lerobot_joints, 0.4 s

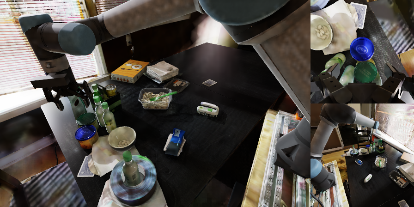R joints -165 -44 61 -107 -90 -121, 718 327 198, -1 0 -100, 70 72 -1, 85. Camera 191 499 542, 50 -63 -60, -80 -60 -4
{"j1.pos": -165.3, "j2.pos": -44.2, "j3.pos": 61.3, "j4.pos": -106.5, "j5.pos": -90.1, "j6.pos": -121.2, "grip.pos": 100}

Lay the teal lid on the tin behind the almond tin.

{"j1.pos": -165.3, "j2.pos": -44.5, "j3.pos": 61.1, "j4.pos": -106.5, "j5.pos": -90.0, "j6.pos": -121.2, "grip.pos": 100}
